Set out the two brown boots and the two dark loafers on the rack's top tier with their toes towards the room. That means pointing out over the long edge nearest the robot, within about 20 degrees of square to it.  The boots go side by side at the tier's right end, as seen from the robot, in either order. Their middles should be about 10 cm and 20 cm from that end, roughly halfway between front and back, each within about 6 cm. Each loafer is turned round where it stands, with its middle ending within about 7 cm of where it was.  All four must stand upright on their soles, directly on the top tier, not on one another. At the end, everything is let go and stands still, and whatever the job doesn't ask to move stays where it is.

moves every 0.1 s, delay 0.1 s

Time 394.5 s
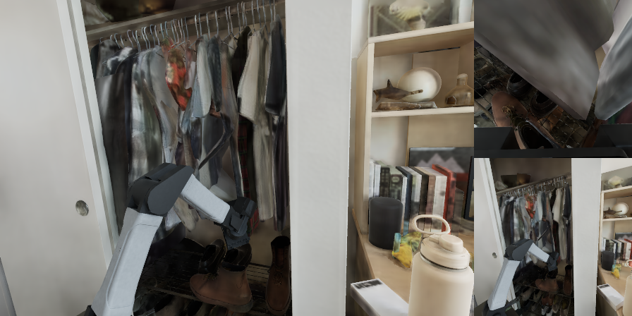C510 R491622446488557582596487523027

R497492494498529512500
R497492495498529511500
R497493495499529511500
R498493496500529510500
R498493496500530510500
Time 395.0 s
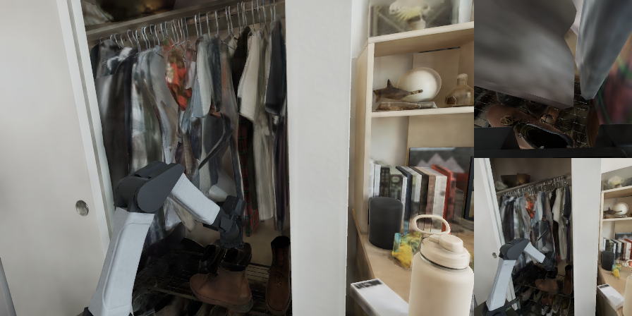C510 R489622444509560579599501488027

R498494496500530510500
R498493497501530509500
R499493497501530508500
R499493498502530507500
R499493498502531507500
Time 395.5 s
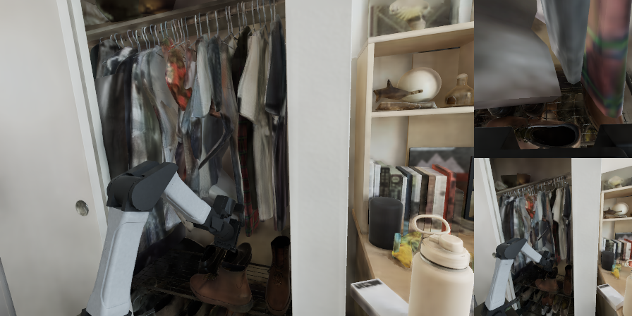C510 R486624444527565571589510457027

R499493497502531507500
R500492497503531507500
R501490499504531506500
R502488502505531506500
R503486505506531505500
